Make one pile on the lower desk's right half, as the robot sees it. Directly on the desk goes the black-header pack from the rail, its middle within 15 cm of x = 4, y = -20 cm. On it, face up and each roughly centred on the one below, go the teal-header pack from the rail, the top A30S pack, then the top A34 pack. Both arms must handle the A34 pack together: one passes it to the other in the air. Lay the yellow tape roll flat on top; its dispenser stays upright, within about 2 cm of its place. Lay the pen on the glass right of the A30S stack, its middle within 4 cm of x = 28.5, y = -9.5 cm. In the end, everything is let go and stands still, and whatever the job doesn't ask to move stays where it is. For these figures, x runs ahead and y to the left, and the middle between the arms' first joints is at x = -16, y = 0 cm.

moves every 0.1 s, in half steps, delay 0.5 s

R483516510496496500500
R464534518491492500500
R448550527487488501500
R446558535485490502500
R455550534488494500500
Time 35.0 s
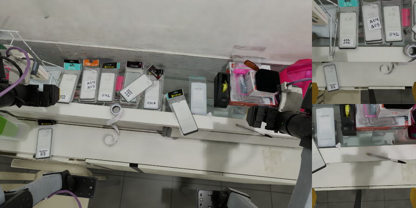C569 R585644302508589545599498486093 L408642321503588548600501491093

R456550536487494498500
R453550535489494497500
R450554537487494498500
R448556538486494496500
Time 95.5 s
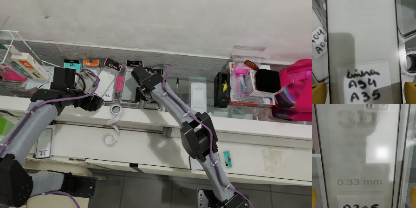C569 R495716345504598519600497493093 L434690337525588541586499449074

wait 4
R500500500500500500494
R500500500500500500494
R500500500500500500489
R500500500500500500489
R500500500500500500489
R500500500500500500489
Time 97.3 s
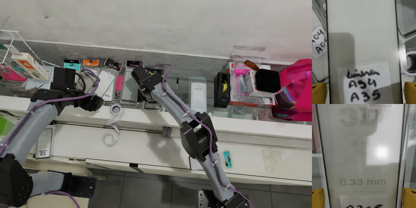C569 R495716345504598519600497493074 L434690337525588541586499449074

R500482500
R500466500
R500432500500508500500
R500402500500518500500
R521390479499532498500
R544394452495544496500
R572432421489546492500
R580436414496544493500
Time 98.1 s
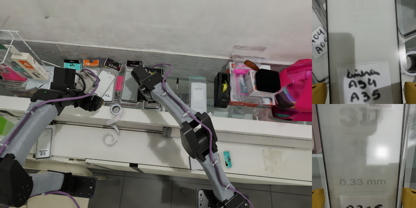C569 R495714346503598520600498492074 L434690337525588541586499449074

R580428418505542497500
R545426466518532504500
R537438477522530506500
R543454471519530505500
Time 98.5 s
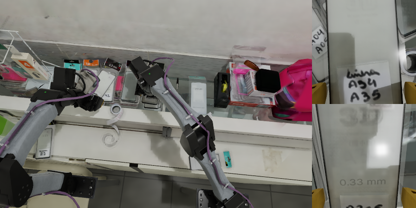C569 R497705343506598517597498477074 L434690337525588541586499449074

R561460450515532503500
R544452468518526504500
R543448474521528504500
R548452471520530503500
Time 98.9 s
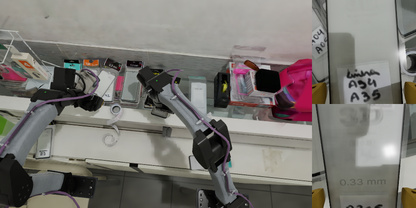C569 R506701331511599511593494463074 L434690337525588541586499449074

R564460450514534501500
R552460466514528501500
R553460468517528502500
R556464464517530502500
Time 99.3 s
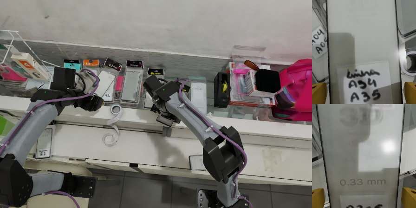C569 R513701322513599510588493452074 L434690337525588541586499449074

R568468446514534501500
R554464465514528501500
R552464466514528501500
R557470459513530499500
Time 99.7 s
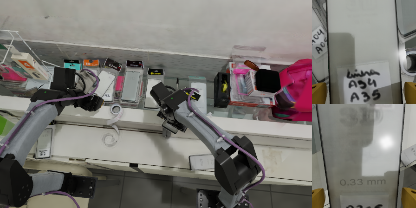C569 R520700314515598509582492443074 L434690337525588541586499449074

R571476442512534498500
R557472459512528498500
R555472460512528498500
R561478454511530499500
